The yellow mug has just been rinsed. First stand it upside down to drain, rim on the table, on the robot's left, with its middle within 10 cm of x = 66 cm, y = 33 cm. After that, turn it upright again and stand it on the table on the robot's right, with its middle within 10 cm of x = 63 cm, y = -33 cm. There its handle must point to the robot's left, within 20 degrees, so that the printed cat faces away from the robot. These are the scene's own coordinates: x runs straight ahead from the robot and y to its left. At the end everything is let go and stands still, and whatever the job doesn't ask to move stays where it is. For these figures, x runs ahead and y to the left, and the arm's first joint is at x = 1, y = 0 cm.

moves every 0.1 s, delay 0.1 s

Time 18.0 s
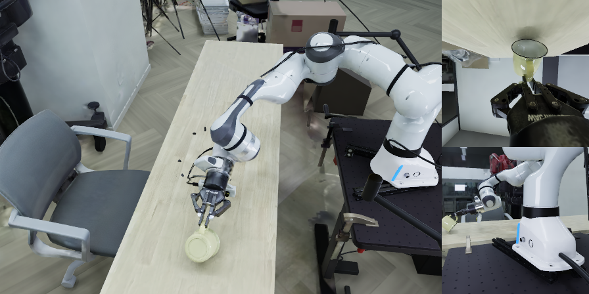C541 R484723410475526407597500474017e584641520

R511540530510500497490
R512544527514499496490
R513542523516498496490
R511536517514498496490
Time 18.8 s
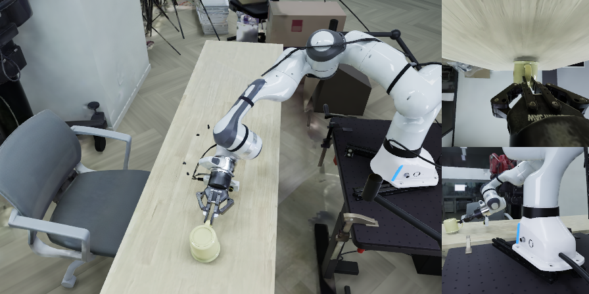C541 R488737421475541412596501473017e584637519

R505520510508499496490
R505520510507499496490
R505520510506499497490
R505519509506499497490
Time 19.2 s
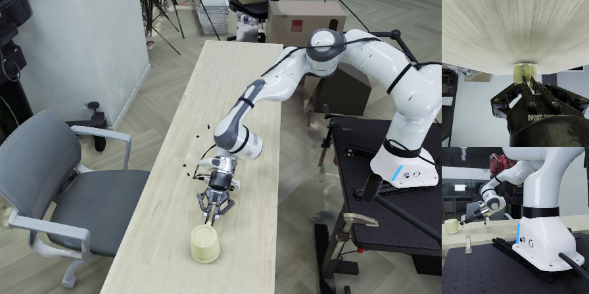C541 R488739423476546414596501473017e583635518

R504516508505499497490
R504515507504499497490
R503514507504499497490
R503514507504499497490
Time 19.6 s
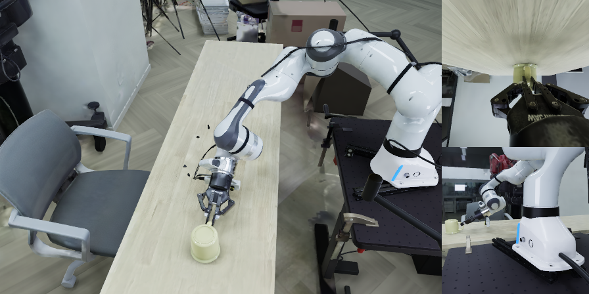C541 R489740423476547415597502474017e583635517

R503514507504500497490
R503514507504500497490
R503514507503500497490
R503514507503500498490
R503513507
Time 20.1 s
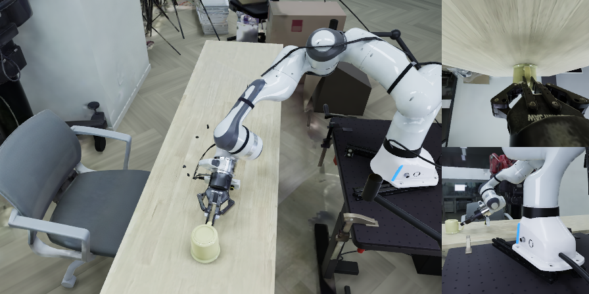C541 R489740423477548416597501474017e582634516

R503513507
R503513507
R503513506
R502508504502500498514
R500503501502500498510
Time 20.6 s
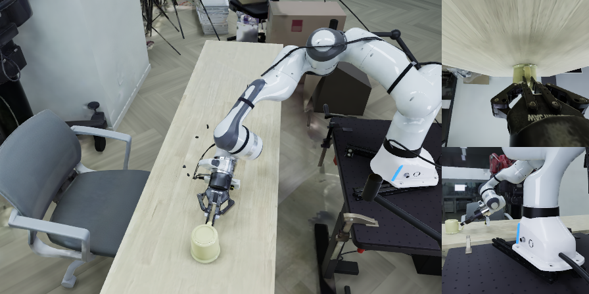C541 R489740423477549416597501474017e582633516

R500503501501500498536
R499500500501500499528
R498498500500500500523
R498498501500500500513
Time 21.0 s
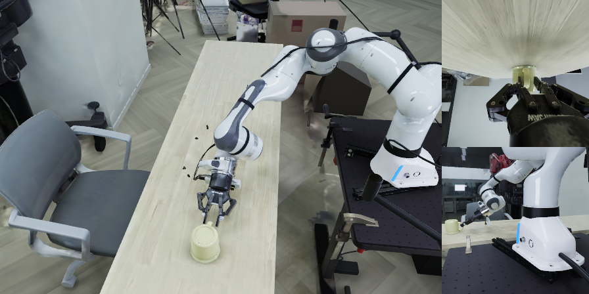C541 R489742423478550416597500474045e582633515

R499499501
R499499501
hold
R499498499
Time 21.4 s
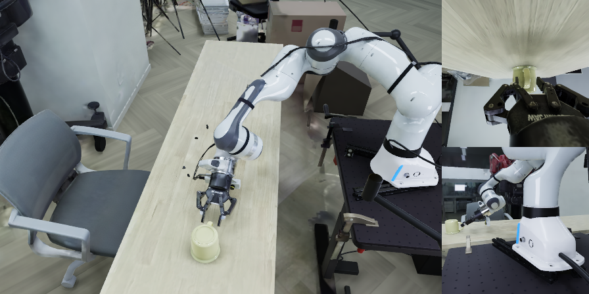C541 R489741424478551417597500474054e582632515

R499498499
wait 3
R502493510
R505486520
R507478525
R510471526
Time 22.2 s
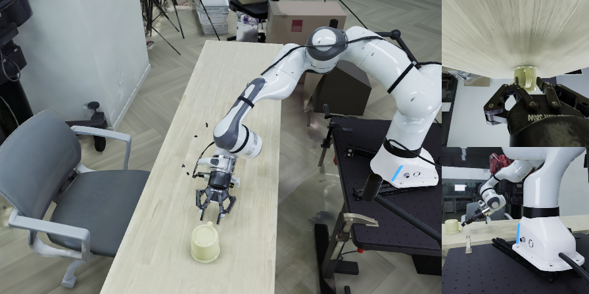C541 R488740426477551417596500474054e582631516

R512476519
R513483510
R512489502
R510493497
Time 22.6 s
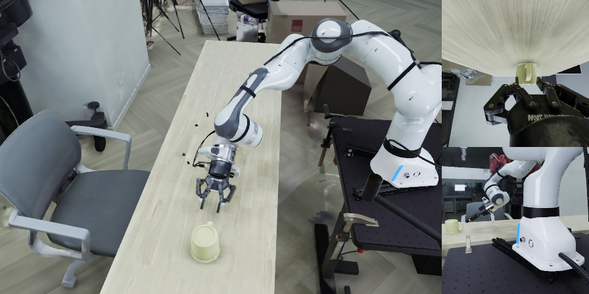C541 R489735433477552418596501473054e585626518

R509495496
R507495497
R505494499
R503494500
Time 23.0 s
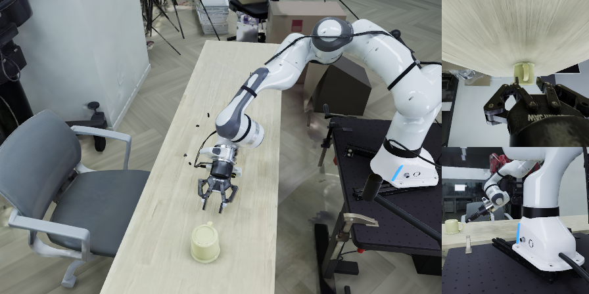C541 R491735432478551417597499474054e585625519

R501495501
R500497500
hold
hold
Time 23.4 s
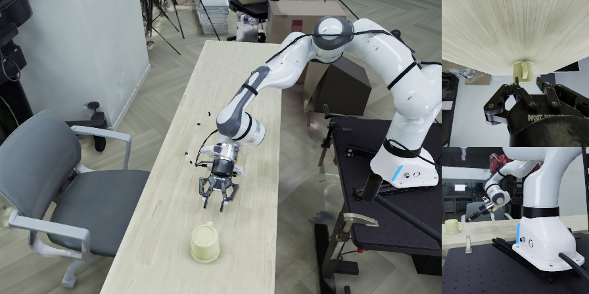C541 R491734432478550416596499474054e586624520

hold
hold
R499502500
R499502500
R499502500
